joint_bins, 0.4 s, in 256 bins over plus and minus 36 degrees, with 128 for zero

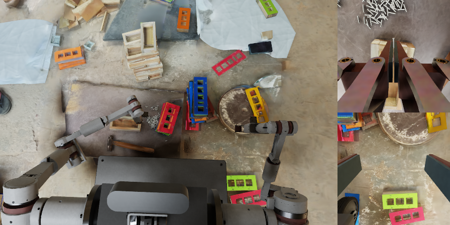R joints 114 -72 -82 -117 21 127 2, 393 -399 282, 26 0 -97, 0 -100 0, 78. L joints -117 -85 153 -81 -27 89 26, 482 144 82, 0 -2 -100, -100 -7 0, 1. Camera 36 -44 1443, 35 2 -94, 4 -100 -1

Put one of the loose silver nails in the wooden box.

128 128 128 128 128 128 128 255 133 151 126 129 121 108 100 0
